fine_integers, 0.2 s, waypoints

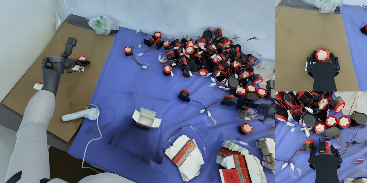R 631 -413 45, 53 7 -84, 3 -100 -6, 60. L 610 565 29, 70 9 -71, 14 -99 1, 71. Camera 115 14 807, 45 16 -88, 34 -94 0
63144,-41347,4467,-29511,-184,-8504,5992,60963,56460,2936,-28529,-2020,-11790,7118

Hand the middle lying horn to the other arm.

63487,-41405,3646,-29450,-191,-8518,0,60999,56408,2989,-28477,-1965,-11765,7224
